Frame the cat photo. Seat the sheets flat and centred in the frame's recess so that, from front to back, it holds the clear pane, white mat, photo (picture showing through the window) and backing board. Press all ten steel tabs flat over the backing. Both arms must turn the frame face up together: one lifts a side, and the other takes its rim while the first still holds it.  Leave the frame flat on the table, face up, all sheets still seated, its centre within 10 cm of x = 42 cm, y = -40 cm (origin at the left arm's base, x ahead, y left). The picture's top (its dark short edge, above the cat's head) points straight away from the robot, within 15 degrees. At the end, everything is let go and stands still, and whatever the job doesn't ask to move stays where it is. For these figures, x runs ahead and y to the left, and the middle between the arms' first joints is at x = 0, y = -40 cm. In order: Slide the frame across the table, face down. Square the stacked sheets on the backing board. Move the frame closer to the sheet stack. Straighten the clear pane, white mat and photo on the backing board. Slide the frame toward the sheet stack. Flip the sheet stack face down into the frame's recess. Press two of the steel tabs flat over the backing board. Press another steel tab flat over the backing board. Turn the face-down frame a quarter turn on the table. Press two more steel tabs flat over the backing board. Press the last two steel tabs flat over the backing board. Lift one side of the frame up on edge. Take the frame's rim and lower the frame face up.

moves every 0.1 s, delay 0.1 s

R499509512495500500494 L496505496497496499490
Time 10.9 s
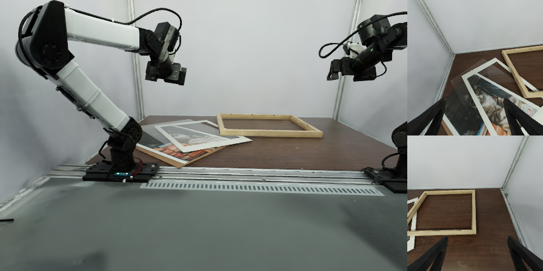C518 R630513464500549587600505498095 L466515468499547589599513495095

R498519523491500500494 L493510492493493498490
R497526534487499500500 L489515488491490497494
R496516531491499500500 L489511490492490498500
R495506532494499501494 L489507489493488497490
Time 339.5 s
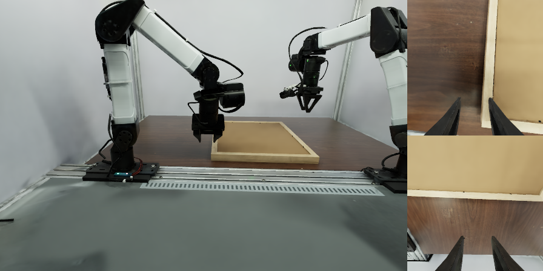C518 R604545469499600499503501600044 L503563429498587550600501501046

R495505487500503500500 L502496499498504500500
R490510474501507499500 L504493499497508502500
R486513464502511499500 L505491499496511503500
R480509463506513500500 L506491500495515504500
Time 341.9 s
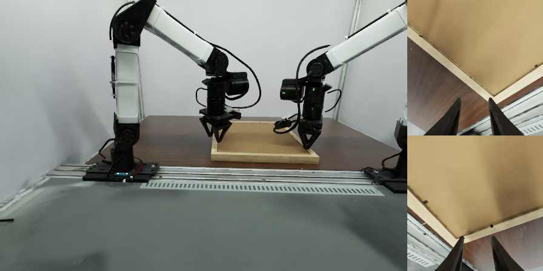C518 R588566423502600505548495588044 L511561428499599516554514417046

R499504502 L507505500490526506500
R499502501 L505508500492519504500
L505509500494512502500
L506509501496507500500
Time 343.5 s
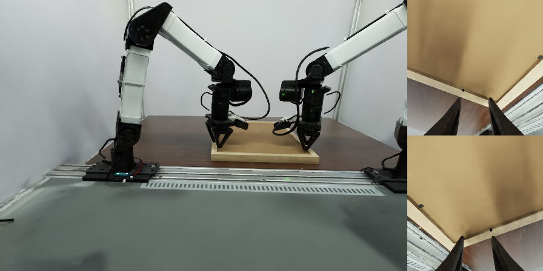C518 R588567423503600506547493588044 L513567428495600508533509406046

hold
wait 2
R501503500 L500503499
R503506499 L500506498
R503509499 L500508498
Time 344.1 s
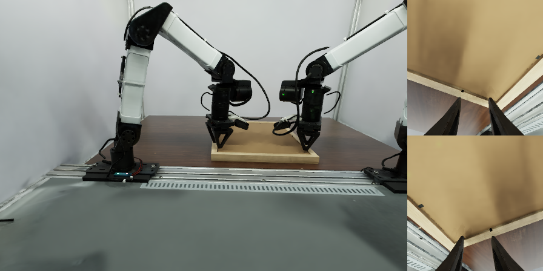C518 R588568423503600506547493588044 L513567428496600508532509406046

R504511498 L500510498
R503509499 L501508497
R503507498499500499500 L500506497499499500500
R503507497498499499500 L500505496499500500500
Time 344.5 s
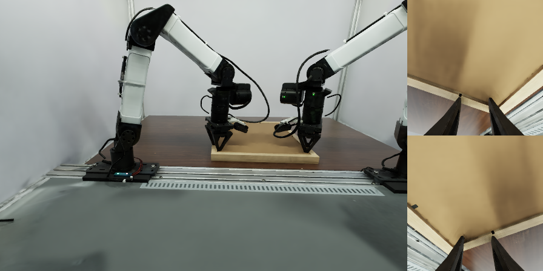C518 R588570423503600506547493588044 L512569428495600507532509406046

R504507496498497498500 L499506495499502501500
R503507496497492498500 L500507495498507501500
R502507495497486498500 L500507494498512501500
R502508494497481498500 L500507494498517501500
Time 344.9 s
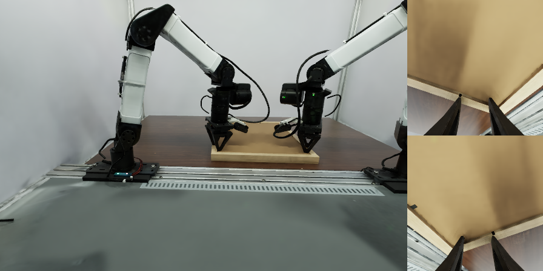C518 R588570423503600506544493589044 L513569428495600507529508405046

R502508494497478498500 L501508493497520501500
R502508494496477498500 L501508493497521501500
R502508494496477498500 L501508493497520501500
R503508493496482498500 L500508493497516501500
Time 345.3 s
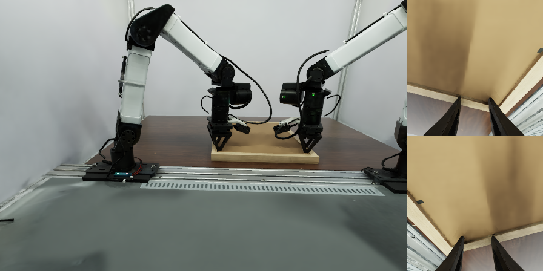C518 R587570423501600506532494595044 L513569428496600507516508402047

R504507493497486498500 L499508493498512502500
R505508493497490498500 L498508493498508502500
R506507494497493498500 L497508493498506502500
R506508494497494498500 L497508494498505502500
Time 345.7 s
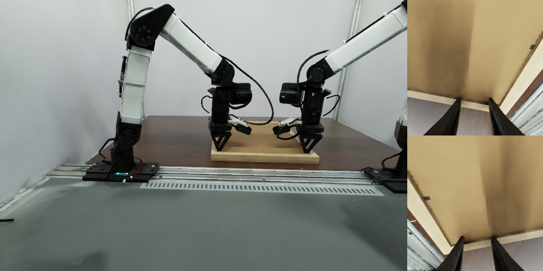C518 R587570423501600506524494597044 L514569428497600507510508401047

R506508494497495498500 L497508494498504502500
R506507494497496497500 L497508494498504502500
R507507494497497497500 L497508494498503502500
R507507494497497497500 L497508494498503502500
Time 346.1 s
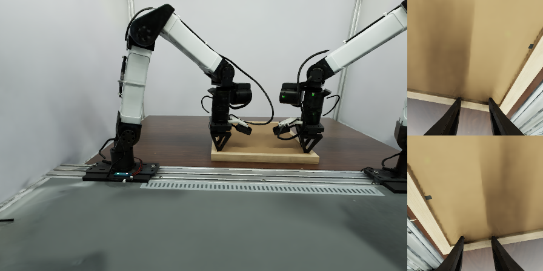C518 R587570423501600506522494597044 L514569428497600507508507401047

R506507494497498498500 L497508494498502502500
R506507494497498498500 L497508494498502502500
R506507494497498498500 L496508494498502502500
R507507494497498497500 L496508494498502502500
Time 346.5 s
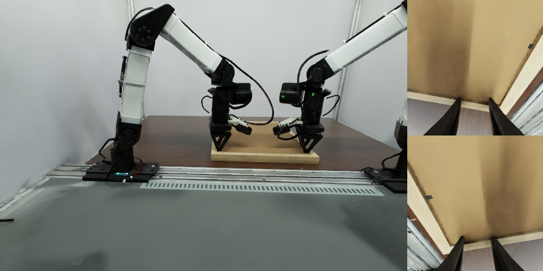C518 R587570423500600506521494598044 L514569428497600507508507401047

R506507494497498497500 L496508494498503502500
R505507495497498497500 L496509494497505502500
R505507495496498498500 L496508494497506502500
R504507495496498498500 L496508494496506502500
R504507496494498498500 L496508494495505502500
R503506496493498499500 L496508494494504502500
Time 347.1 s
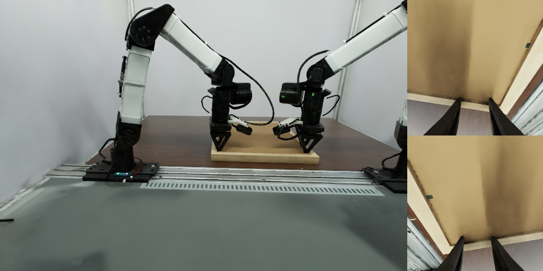C518 R587570423500600506520494598044 L514569428498600507504507400047

R503507496491499499500 L496509493492502502500
R503508494489499499500 L495510493490501502500
R504509494488500499500 L494511493489501503500
R504510493488500500500 L494512492488501504500
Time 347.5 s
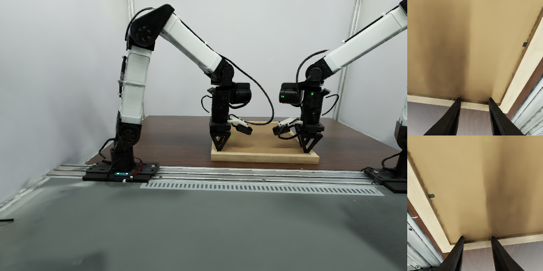C518 R587570423500600502518498598044 L514569428499600504503504400047

R504510493489500499500 L494512492490500504500
R504511493491500499500 L494513492491500504500
R504511494493500498500 L494513492493500504500
R504511493493501498500 L494513492493500504500
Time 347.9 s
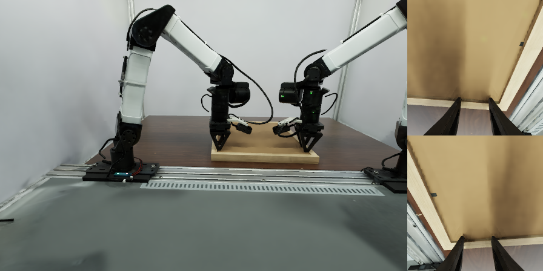C518 R587569423500600499518501598044 L514569428499600500503500400047

R504511493493501498500 L494513492494500504500
R504511493493501498500 L494513492494500504500
R504511494493501498500 L494513492494500504500
R504511494494501499500 L494513492494500504500
R504511494494501499500 L494513492494500504500
R504511494494501499500 L494513492494500504500
R505511493493501498500 L494513492494500504500
R505511493493501498500 L494513492494500504500
R505511493493501498500 L494513492494500504500
R504511493494501498500 L494513492494500504500
R504511493494501498500 L494513492494500504500
R503510494498501498500 L495511492498500504500
R503509495503501498500 L495510491503500503500
R504509495504501497500 L496510491504501503500
R505509495505500497500 L495510493505500503500
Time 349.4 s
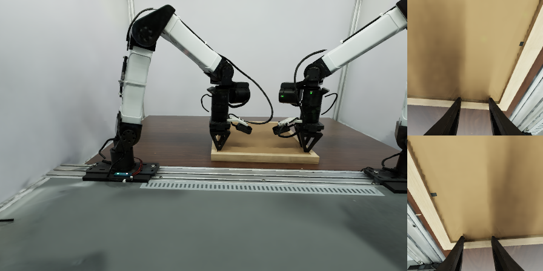C518 R587570423500600502517498599044 L514569428499600503501503400047

R504508495502499497500 L495510493503501503500
R505508495500498498500 L495509493501502503500
R505508495498497498500 L495509493499503503500
R504508495497496498500 L495509493498504503500
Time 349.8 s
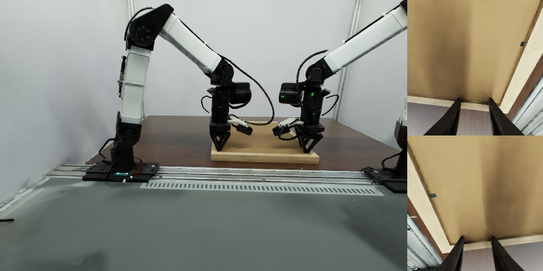C518 R586570423501600505515494599044 L514569428499600506501506400047

R504507495495496498500 L496508493496504503500
R504507496494497499500 L496508494495503503500
R505508495492498499500 L495509493493503503500
R504508495490500499500 L495510492491502504500
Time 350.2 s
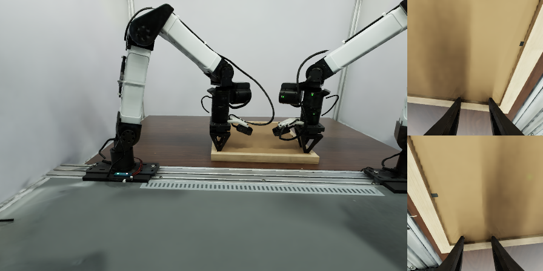C518 R586570423500600505512495599044 L514569428499600506499506400047

R504509494489500499500 L494511491489502504500
R505509494488501498500 L494512491488501505500
R506509494490501498500 L494512491489501504500
R506509493491501498500 L493511492491500505500
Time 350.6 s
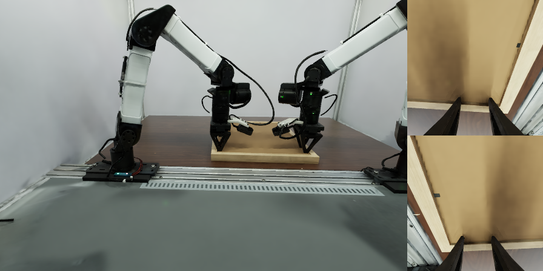C518 R586570423499600499512501599044 L515570428500600502497502400047

R506509494493501498500 L492510492493500505500
R506509494493501497500 L492510492494500505500
R506509494493501497500 L492510492494499505500
R506509494493501497500 L492510492494499505500
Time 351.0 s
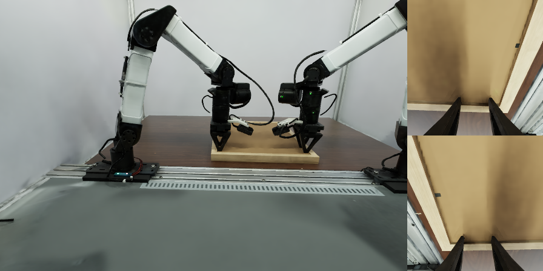C518 R586570423499600499511501599044 L515570428500600501497501400047

R506509494494501498500 L492510492494499505500
R506509494494501498500 L492510492494499505500
R506509494494501498500 L492510492494499505500
R506509494494501498500 L492510492494499505500
R506509494494501498500 L492510492494499505500
R506509494494502498500 L492510492494499505500
R506509494494502498500 L492510492494499505500
R506509494494502498500 L492510492494499505500
R506509494494502498500 L492510492494499505500
R502503496497499499500 L496503494497501503500
R499496499501497500500 L500495496500502501500
R499490499500497500500 L500489496
R500484500 L500483496
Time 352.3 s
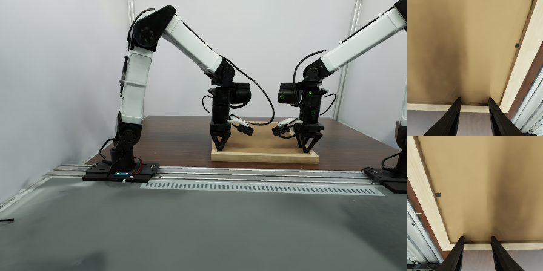C518 R586570423499600498510502599044 L515570428500600501496501400047

R500479500 L499478497
R500473501 L500472498
R501475516502506501500 L502475513501495500500
R501478533504511501500 L504478529503490498500
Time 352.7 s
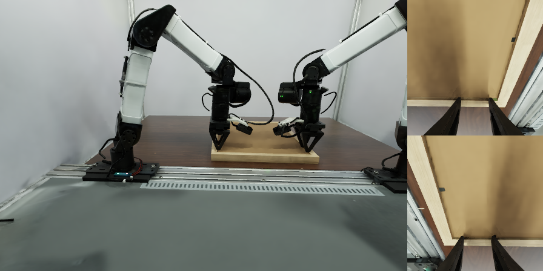C518 R587568422502600497509503600044 L514567427496600499496499400047

R501482536505512502500 L505482532504489498500
R504487543505515501500 L502488540504486499500
R505491544505516499500 L502492542505485501500
R504492539505515499500 L503491537505486500500
